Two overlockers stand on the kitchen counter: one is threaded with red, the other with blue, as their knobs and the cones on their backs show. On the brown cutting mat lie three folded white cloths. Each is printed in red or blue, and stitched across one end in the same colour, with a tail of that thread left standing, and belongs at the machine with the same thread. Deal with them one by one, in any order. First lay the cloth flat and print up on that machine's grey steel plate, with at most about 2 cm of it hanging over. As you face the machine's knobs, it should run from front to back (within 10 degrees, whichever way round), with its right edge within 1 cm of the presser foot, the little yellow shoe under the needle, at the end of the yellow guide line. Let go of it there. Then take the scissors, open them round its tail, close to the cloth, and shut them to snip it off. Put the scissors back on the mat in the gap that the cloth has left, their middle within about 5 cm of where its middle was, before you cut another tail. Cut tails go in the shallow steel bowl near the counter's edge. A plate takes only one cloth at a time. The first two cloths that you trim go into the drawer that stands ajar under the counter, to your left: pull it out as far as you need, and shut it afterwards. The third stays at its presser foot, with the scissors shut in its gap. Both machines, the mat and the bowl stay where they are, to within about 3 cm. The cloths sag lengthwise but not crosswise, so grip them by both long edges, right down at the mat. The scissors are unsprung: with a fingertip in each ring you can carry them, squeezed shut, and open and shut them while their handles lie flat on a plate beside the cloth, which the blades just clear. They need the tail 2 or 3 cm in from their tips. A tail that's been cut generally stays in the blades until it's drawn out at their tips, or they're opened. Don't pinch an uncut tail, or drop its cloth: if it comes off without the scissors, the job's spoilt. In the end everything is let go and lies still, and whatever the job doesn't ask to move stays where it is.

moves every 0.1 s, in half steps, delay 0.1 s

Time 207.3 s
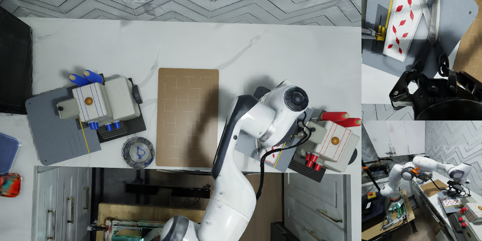C587 R577765273500600500400500500073e512688172

R500500455
R498500444
R499498437
R496498441
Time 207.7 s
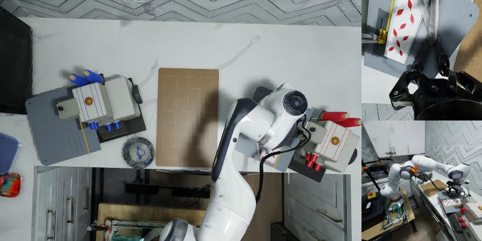C587 R578765271501600501400501501073e511685170

R494498445
R494498457
R493498466
R493498474
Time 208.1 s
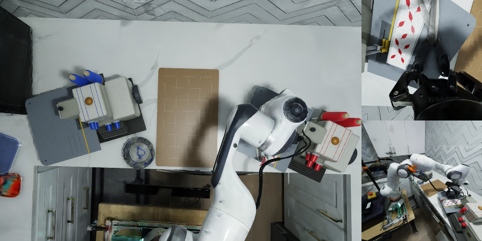C587 R578765266501600500400501502073e510682167

R494496478500496504500
R493496481500496504500
R495496484
R494496490
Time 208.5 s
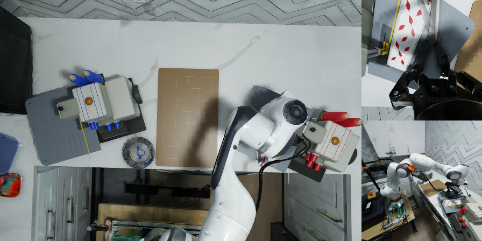C587 R578765264501600500400501502073e510681166

R494496494
R493496497
R496496500
R497496502
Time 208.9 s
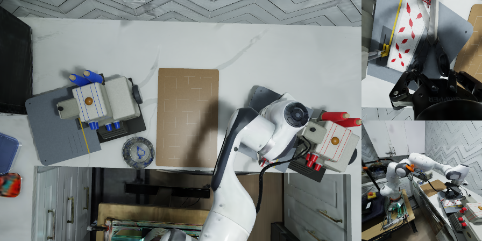C587 R578765263500600500400500501073e510680165

R498496504
R498496504
R498496504
R498496504
R498496504
R498496504
R499496503
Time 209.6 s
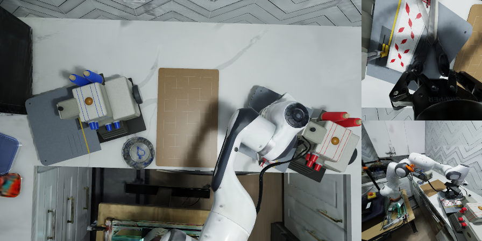C587 R577765263499600500400499501073e510680165

hold
hold
hold
R503496501499500498460
R503494501499500498460
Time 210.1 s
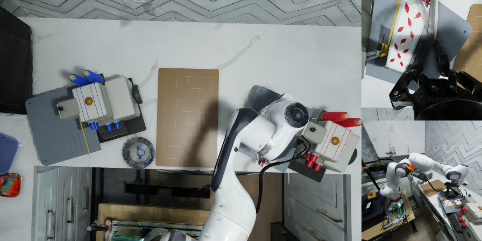C587 R577765263499600500400499500071e510680165

R503494501499500498460
R503498501499500498460
R503498501499500498460
R503496501499500498460
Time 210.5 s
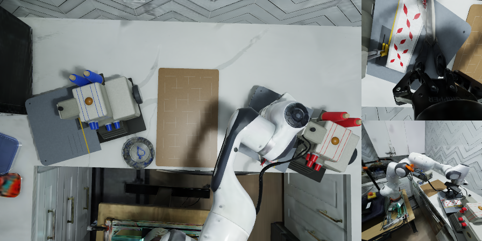C587 R577765263499600500400499500054e509680165

R503496501499500498460
R503496501
R503496501
R503496501
R503496501
R503496501
R504498500
R504498500
R504500500
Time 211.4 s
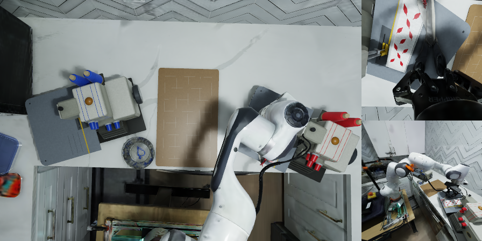C587 R577764263499600500400499500054e509680165

R503500498
R503502498
hold
hold
hold
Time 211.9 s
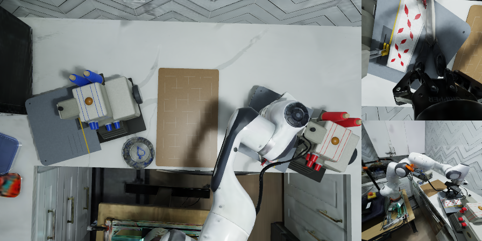C587 R577764263500600500400500500054e509680165

hold
R500478500
R500454500
R490440499
R478432499500502500490
R447450495501506502490
R423472494501508502490
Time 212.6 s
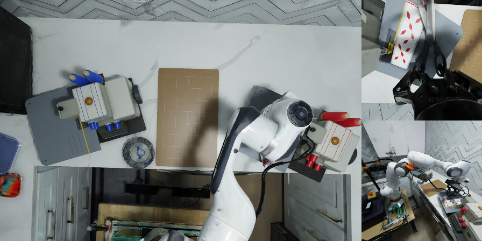C587 R576757263500600500400500500054e508679164

R380496492501512502490
R343514487501512502490
R317526486503512501490
R306532484504512500490
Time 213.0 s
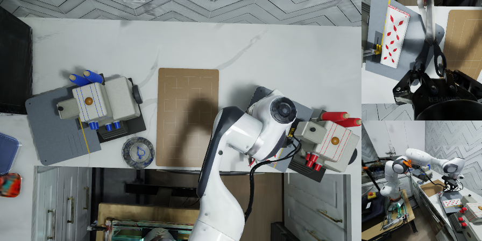C587 R561755264499600498400500505054e502674161

R304538483504512500490
R307542481504512500490
R310546482507510500490
R313548484507510500490
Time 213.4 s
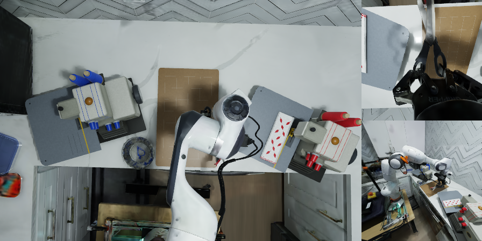C587 R533760265500600497400500509054e492668156

R317548486507510500490
R319548490506510501490
R345556490507510503490
R370566491507508503490
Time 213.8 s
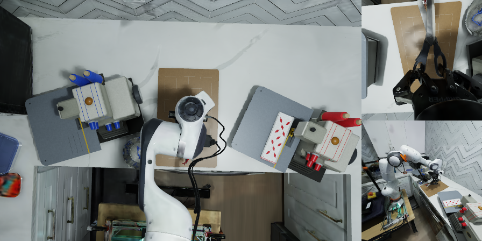C587 R505767265500600497401501512054e485665153

R417580491507508503490
R453588492506506501490
R480578494506506501490
R494566499506504501490
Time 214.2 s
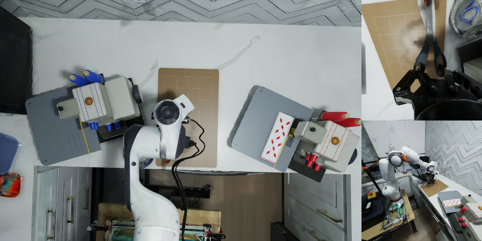C587 R492778263500600498401500514054e482665154

R497550502
R499536503
R499522503
R501514502
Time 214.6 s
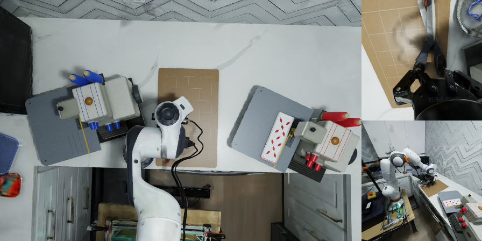C587 R491785263499600498401499514054e483667157

R501510502
R501508502
R500508500
R500508500
R500506500
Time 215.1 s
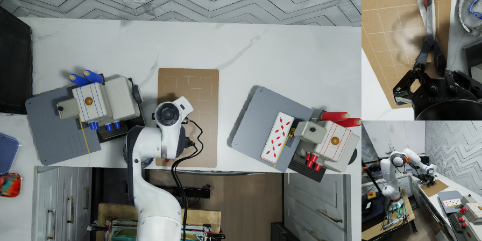C587 R491785264499600499401499515054e484667157

R501504497
hold
hold
R499496498
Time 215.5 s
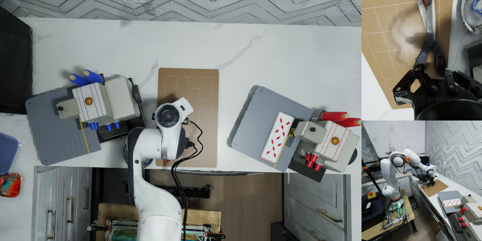C587 R491787264499600500401499515054e484667157

R499496498
R499496498
R499496498
hold
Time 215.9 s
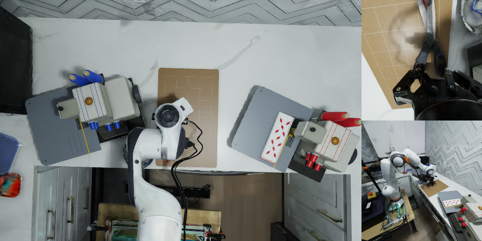C587 R491786264499600500401499515054e484667157

hold
hold
hold
hold
hold
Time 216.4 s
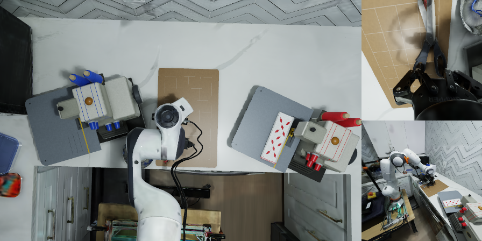C587 R491786264499600500401499515054e484667156

hold
R500500500499500498514
R500500500499500498507
R500500500500500500507
hold
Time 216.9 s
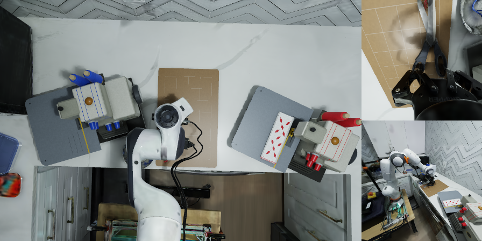C587 R491786264500600500401500515060e484667156

R499500498
R499500498
R499484498
R499468498
R498444497
